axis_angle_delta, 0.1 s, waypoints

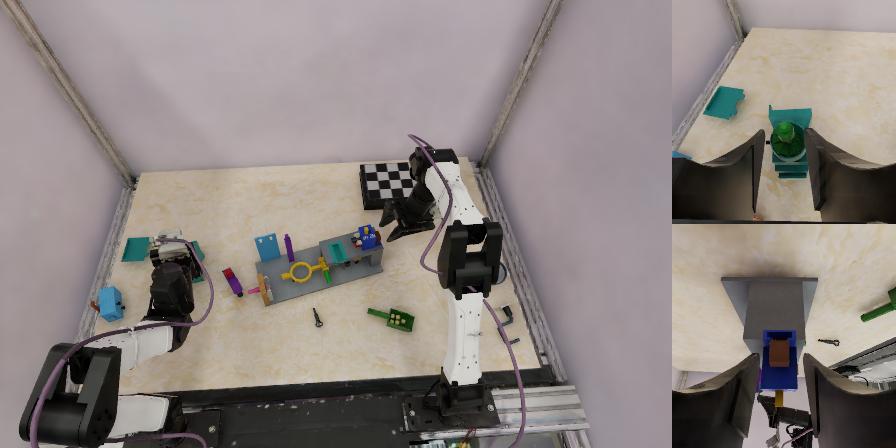R 421 -216 130, -5 27 -96, -97 -24 -1, 46. L 379 316 145, 95 26 -17, 25 -96 -10, 43. Camera -131 -43 983, 56 -3 -83, -6 -100 0

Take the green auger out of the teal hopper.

right position: 0.0 0.0 -0.1; rotation: 0.09 -0.70 -0.71 0.4; gripper: 4.7
left position: 0.0 0.0 0.0; rotation: -0.70 -0.71 0.03 0.4; gripper: 0.0
